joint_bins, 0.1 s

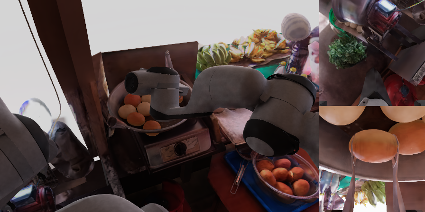R joints 60 41 -27 -82 -46 113 -26, 647 46 279, 57 -64 -52, 74 67 -2, 50. L joints 32 -59 15 -153 13 95 35, 154 512 408, 0 -1 -100, 75 -66 0, 78. Camera -242 279 983, 72 -15 -67, -20 -98 0

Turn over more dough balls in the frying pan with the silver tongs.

132 134 126 130 124 125 133 160 128 128 128 128 128 128 128 255
